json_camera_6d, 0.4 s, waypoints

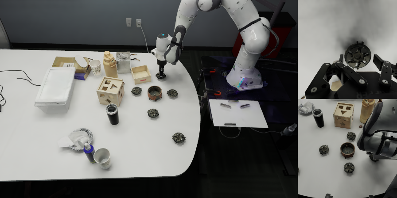R 94 -191 1586, 0 64 77, -4 77 -64, 77. Camera 1140, 0 -64 -77
{"arm": {"position": [0.094, -0.191, 1.586], "rotation": [0.999, 0.029, -0.029, -0.041, 0.770, -0.636], "gripper": 0.077}}

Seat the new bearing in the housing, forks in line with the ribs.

{"arm": {"position": [0.095, -0.208, 1.567], "rotation": [0.966, 0.197, -0.166, -0.258, 0.746, -0.613], "gripper": 0.076}}
